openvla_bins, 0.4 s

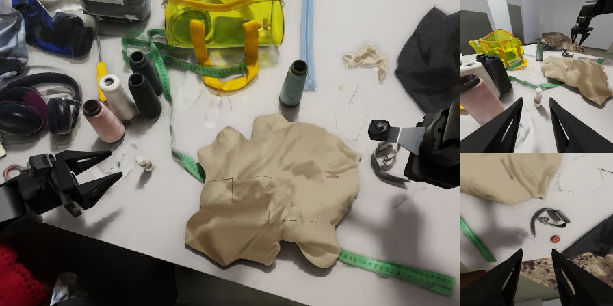R 326 20 555, 15 30 94, 36 -90 23, 49. L -215 23 578, 84 -41 36, 52 80 -31, 45. Camera 632, -1 -36 -93

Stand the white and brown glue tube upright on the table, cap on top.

128 128 128 128 128 128 129 128 128 128 128 128 128 115
